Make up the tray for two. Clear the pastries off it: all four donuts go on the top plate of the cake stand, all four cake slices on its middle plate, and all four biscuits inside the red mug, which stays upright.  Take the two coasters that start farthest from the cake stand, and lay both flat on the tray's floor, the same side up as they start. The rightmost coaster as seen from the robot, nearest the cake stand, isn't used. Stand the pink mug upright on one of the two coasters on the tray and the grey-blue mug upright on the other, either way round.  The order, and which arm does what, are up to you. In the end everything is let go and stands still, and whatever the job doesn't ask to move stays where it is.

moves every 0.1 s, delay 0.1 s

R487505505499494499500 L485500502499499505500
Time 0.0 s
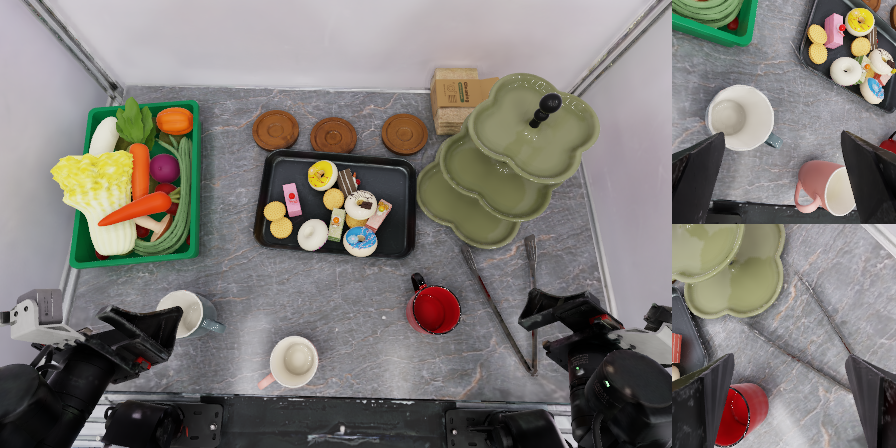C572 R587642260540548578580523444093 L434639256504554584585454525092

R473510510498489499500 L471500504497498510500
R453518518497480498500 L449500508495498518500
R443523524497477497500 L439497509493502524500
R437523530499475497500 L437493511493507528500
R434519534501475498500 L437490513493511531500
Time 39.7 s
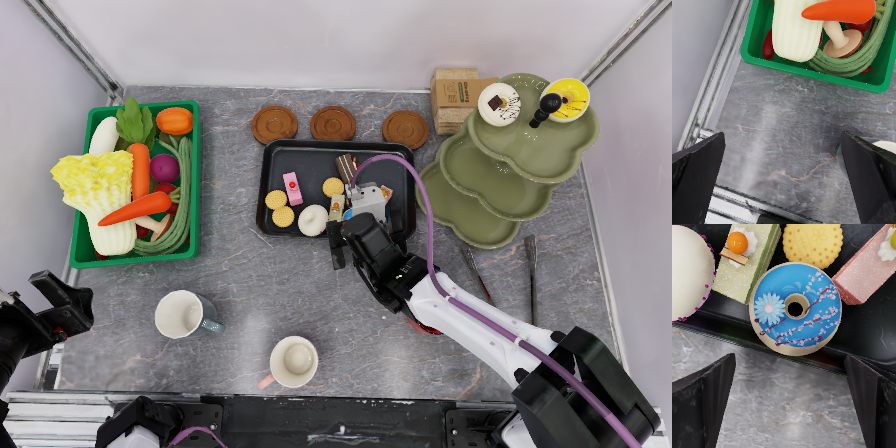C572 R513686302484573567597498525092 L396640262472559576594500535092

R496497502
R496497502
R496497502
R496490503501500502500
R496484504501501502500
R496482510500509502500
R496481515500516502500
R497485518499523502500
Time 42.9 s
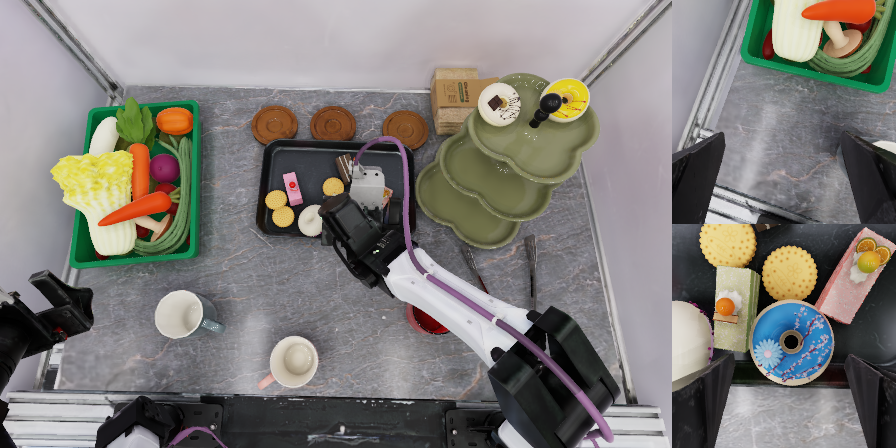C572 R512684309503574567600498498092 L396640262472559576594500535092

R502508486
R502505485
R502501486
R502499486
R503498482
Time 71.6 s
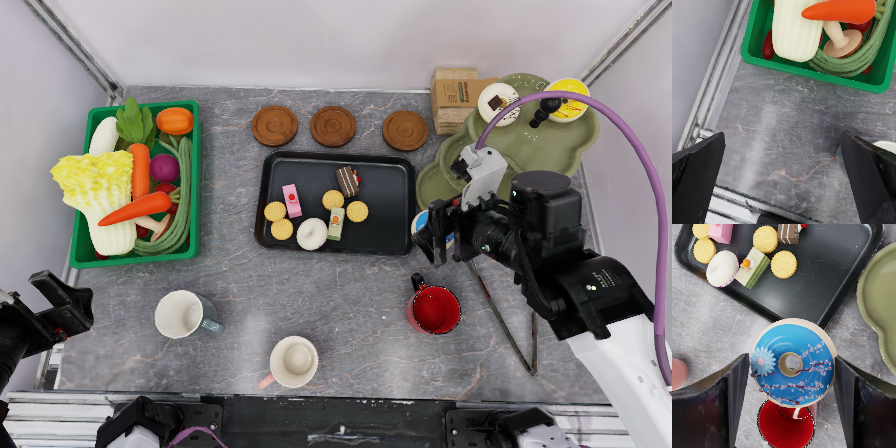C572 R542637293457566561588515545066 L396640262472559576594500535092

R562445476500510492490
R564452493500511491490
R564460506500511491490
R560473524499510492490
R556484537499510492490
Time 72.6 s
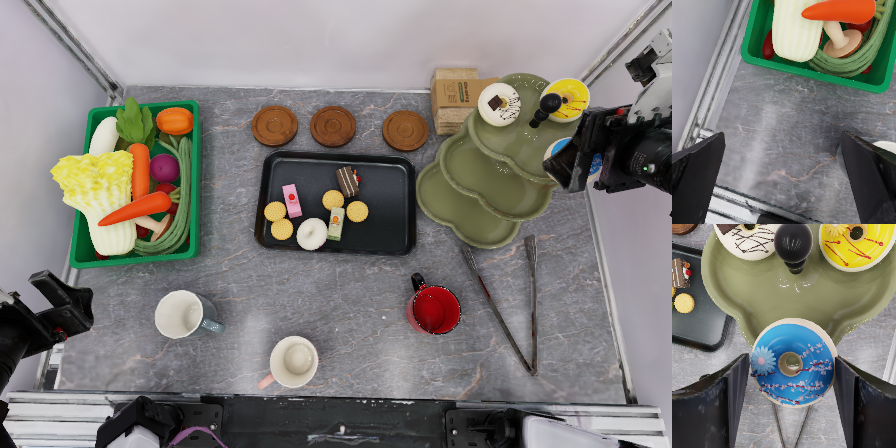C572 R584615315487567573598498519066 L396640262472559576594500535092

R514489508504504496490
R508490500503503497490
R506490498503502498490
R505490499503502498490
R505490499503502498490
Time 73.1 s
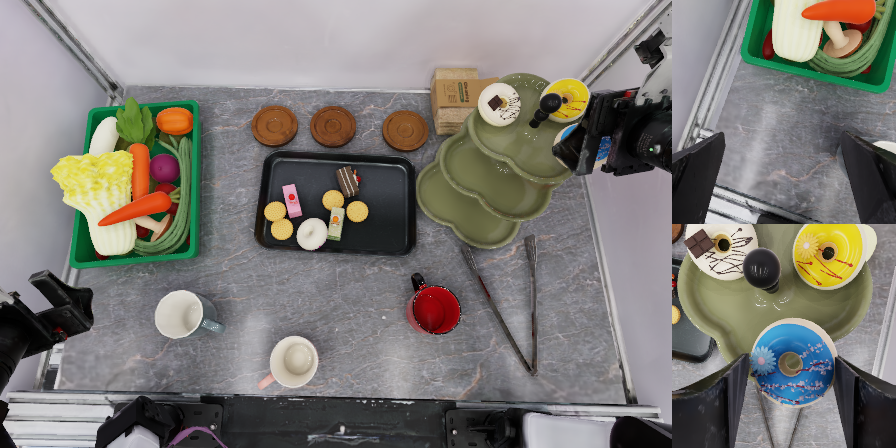C572 R586614317489567574598496518066 L396640262472559576594500535092

R504490499503502499490
R504491499503502499490
R502492498503501499490
R501493498
R500494498
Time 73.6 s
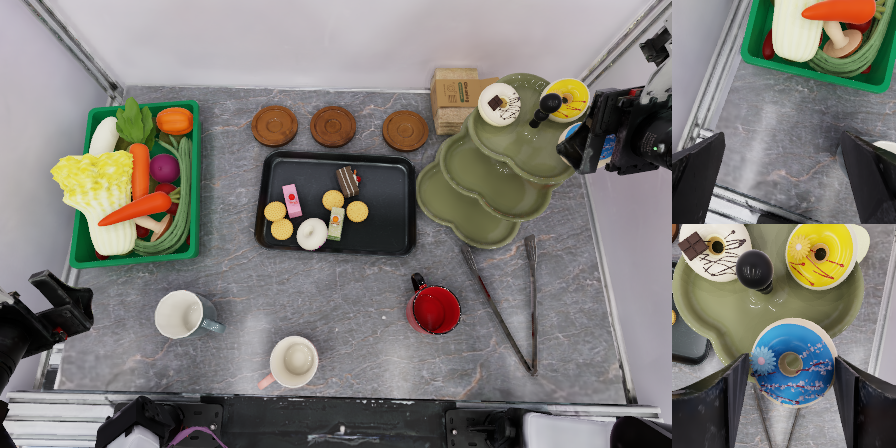C572 R588613317492566575599495516066 L396640262472559576594500535092

R499495498
R499497499
hold
R500505500
R500505501
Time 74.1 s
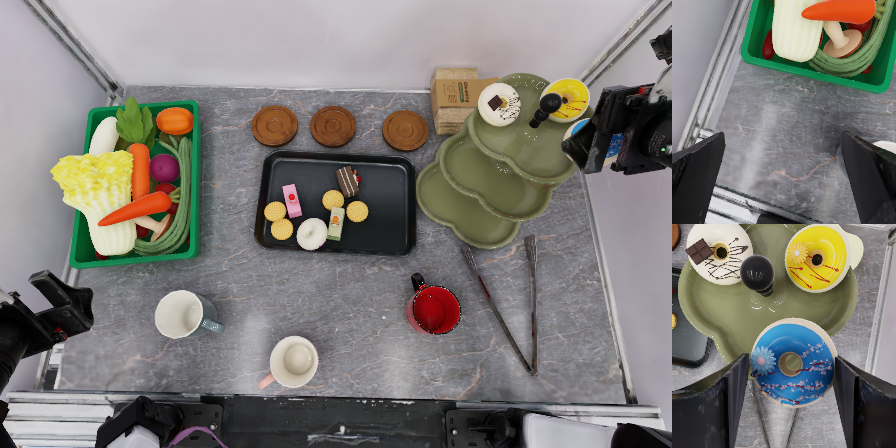C572 R588611317492564577599494516066 L396640262472559576594500535092

R500505501
R499505500
R499505500
R500505500
R500505500
R500504501
R500503501
R500503501
R500503501
R500502501
R500502501
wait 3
R500509510
R499517519
R499524524499500500490
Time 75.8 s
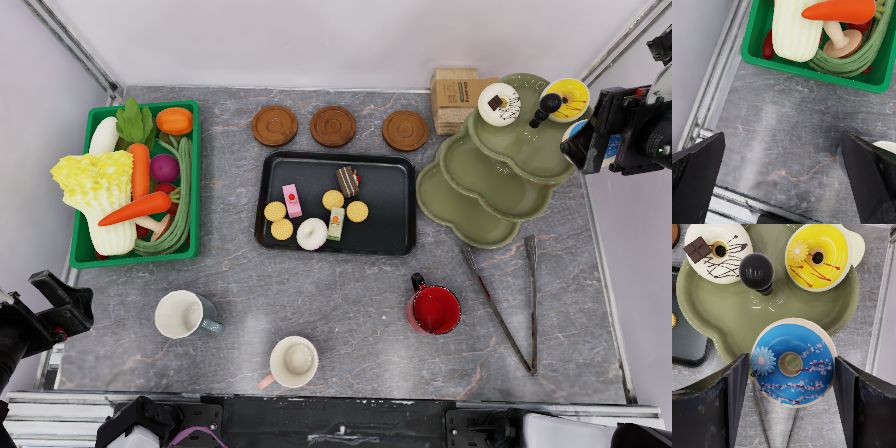C572 R588612318492564576599494516066 L396640262472559576594500535092

R498529524
R499526518
R497520514
R496508510
R496505505
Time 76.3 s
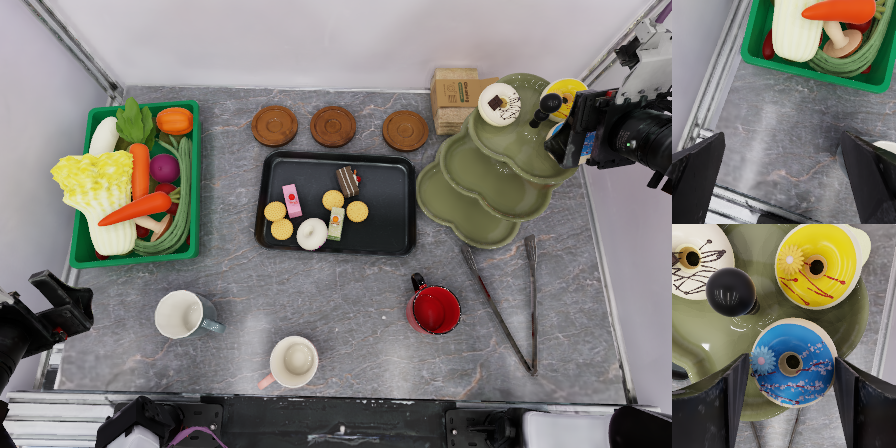C572 R589622325492564576599494516066 L396640262472559576594500535092

R497504499
R497504497
R497504496
R497504496
R497504496
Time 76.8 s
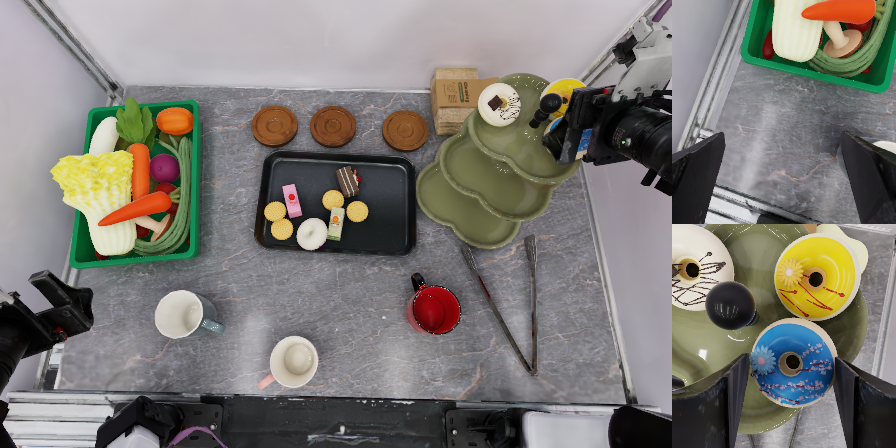C572 R589622326492563577599493516066 L396640262472559576594500535092

R497503495497501501490
R498503495497501501490
R498503495497501501490
R499503495
R499503495
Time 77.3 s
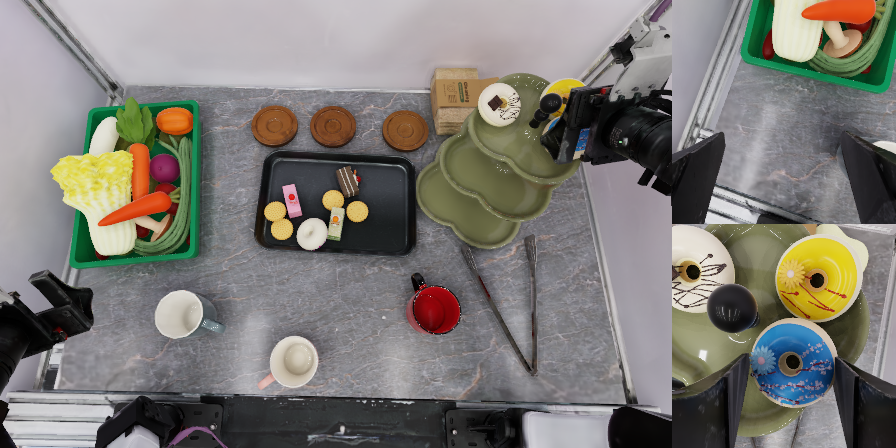C572 R588623326493564577599494515066 L396640262472559576594500535092

R500501496
R501500498
R502499499
R502498500
R501498501
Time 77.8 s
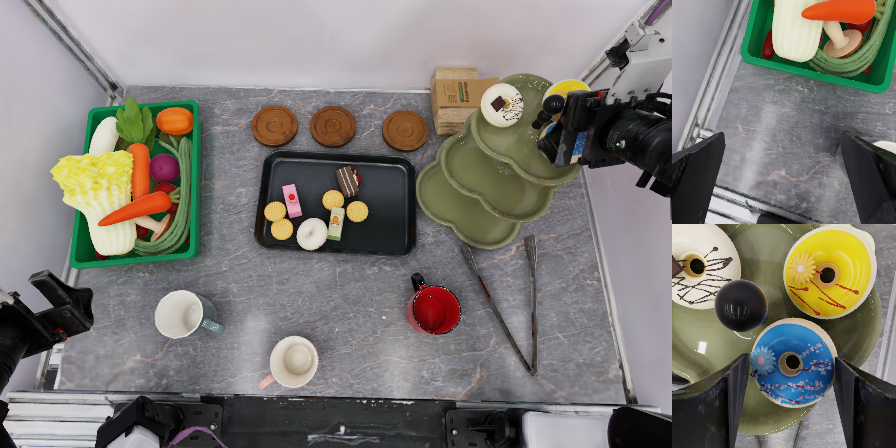C572 R588624325492566575599495515066 L396640262472559576594500535092

R500497501
R500498501
R501497501
R501497501
R501498501
R500497501
R500498501501499499514
R500498501501499499512
R501498501501500499509
R500496503
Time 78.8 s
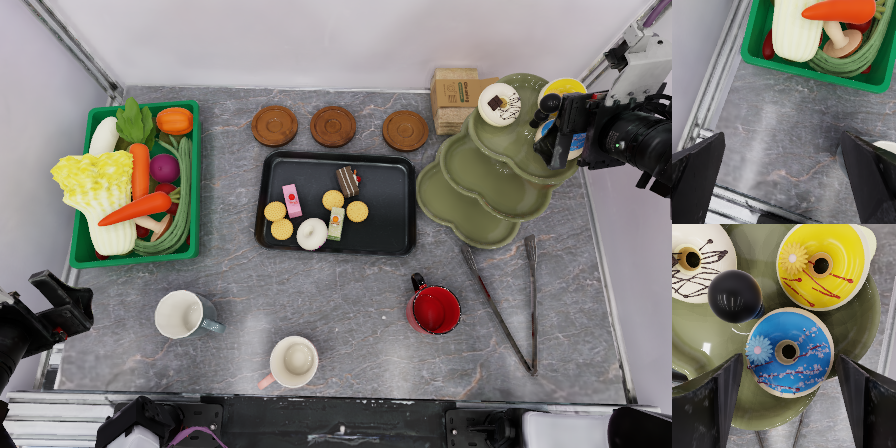C572 R588624324492567574599495515077 L396640262472559576594500535092

R500496503
R501496503
R501496502
R501496502
R501496502
R501496502
R501496502
R500496502
R500497502
R500497502
R500497502
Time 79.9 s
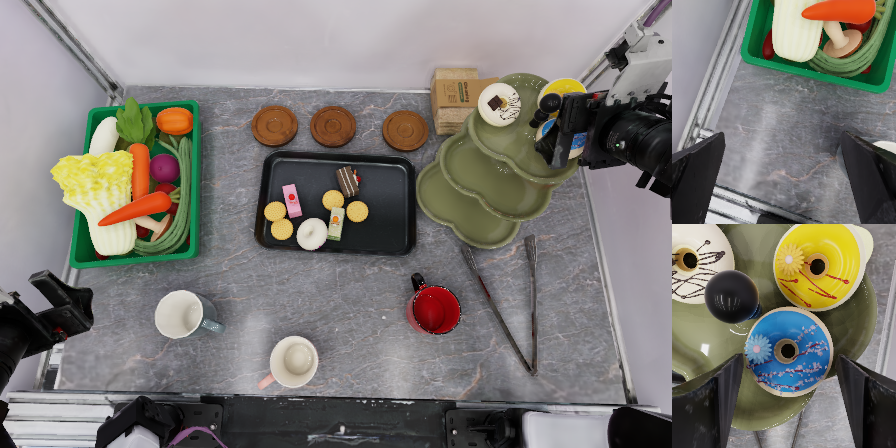C572 R588624324493566575599494514077 L396640262472559576594500535092

R499497501
R499498501
R498498500
hold
hold
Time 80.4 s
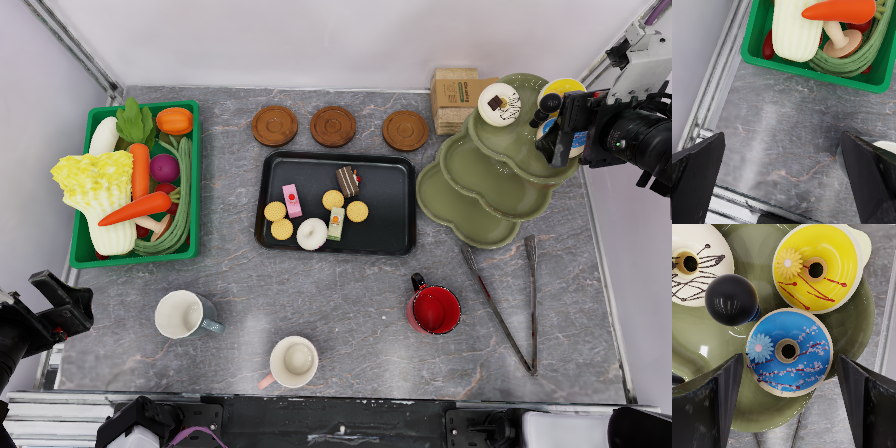C572 R588624325493566575599494514077 L396640262472559576594500535092

hold
R500487495
R501474491
R494464475499496501500
R486464461497493501500
R464482449492485502500
R446493444490478502500
R431505448489473501500
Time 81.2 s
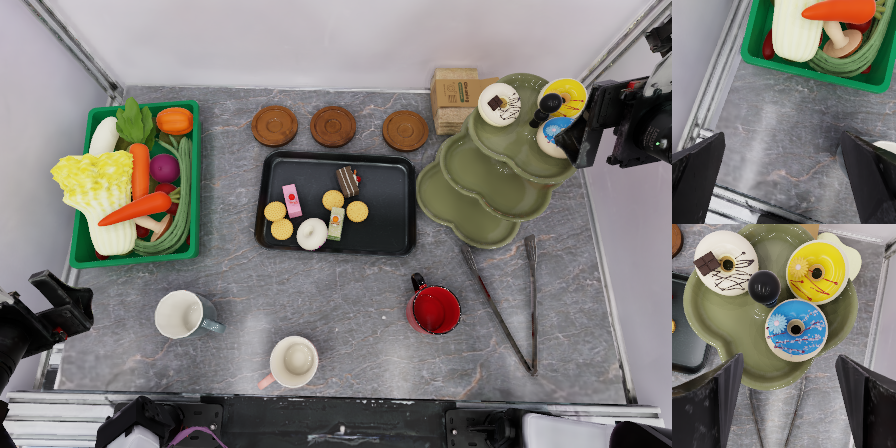C572 R583607315488562578597491522077 L396640262472559576594500535092

R421515453489469501500
R422534463488469501500
R427551471487471501500
R434565485487475500500
R440569498490477500500
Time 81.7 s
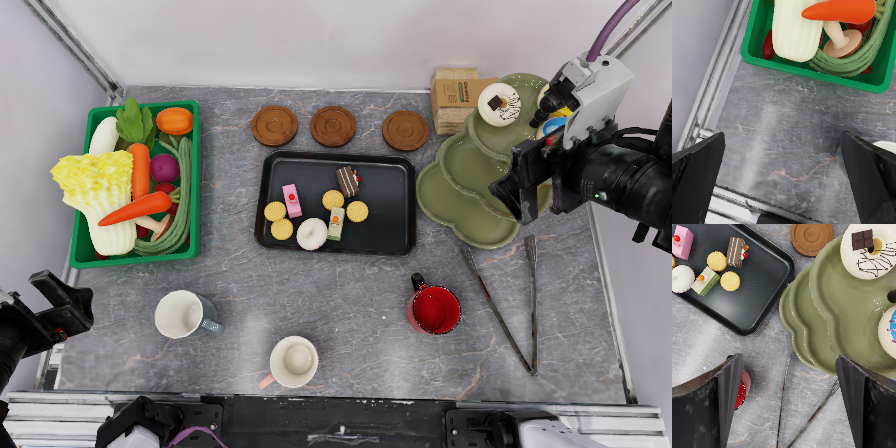C572 R553614302461567563582494557077 L396640262472559576594500535092

R447569510495481501500
R452570518497483502500
R454574524498485502500
R454577527497485502500
R453579526497485501500
